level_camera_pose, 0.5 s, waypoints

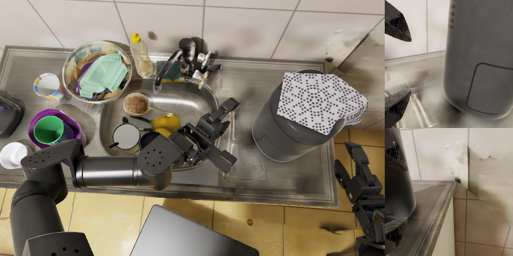R 454 845 189, -6 47 88, 3 88 -47, 82. L 134 847 316, 65 49 58, -24 86 -44, 84. Camera 969, 0 96 30, 100 0 0
R613711297494547588503588453082 L534712329565549558476586456084

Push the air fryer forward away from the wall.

R614709295493547588504588453092 L531710328565549558476586455092
